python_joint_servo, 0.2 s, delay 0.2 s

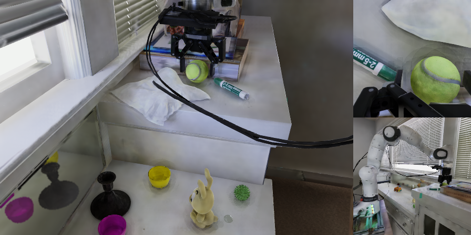R joints -13 16 -8 -103 2 117 64, 586 -216 240, -3 1 -100, 100 9 -3, 83. Camera 273 451 546, 42 -74 -52, -87 -49 0
arm.servo_j([-0.226, 0.275, -0.139, -1.794, 0.036, 2.043, 1.117])
arm.gripper.move(0.083)

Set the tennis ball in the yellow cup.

arm.servo_j([-0.228, 0.260, -0.139, -1.827, 0.042, 2.084, 1.104])
arm.gripper.move(0.040)
